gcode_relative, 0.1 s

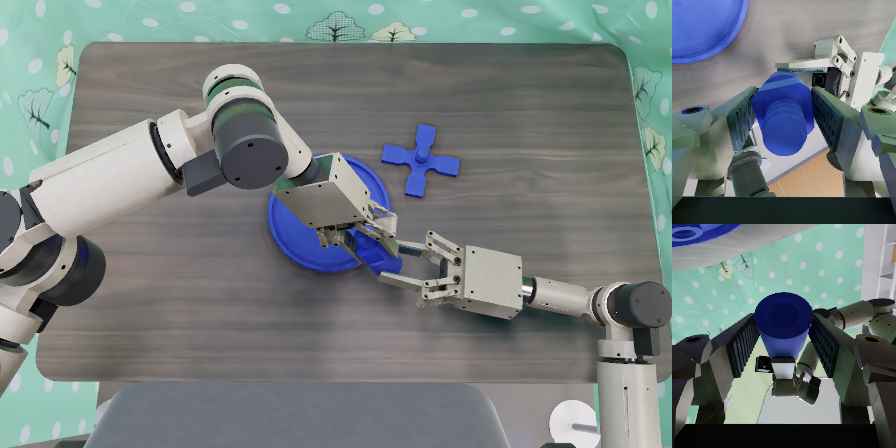R 310 -88 136, 18 98 11, -96 15 26, 42. L 320 -66 159, -28 -49 -83, 0 -86 51, 42. Camera 138 -14 901, 28 0 -96, 1 -100 0

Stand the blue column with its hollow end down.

T1 G91 G1 X-0.3 Y0.1 Z0.2 A0.0 B-0.1 C0.0 S0.0
T2 G91 G1 X-1.0 Y0.0 Z0.0 A0.0 B0.0 C0.0 S0.0
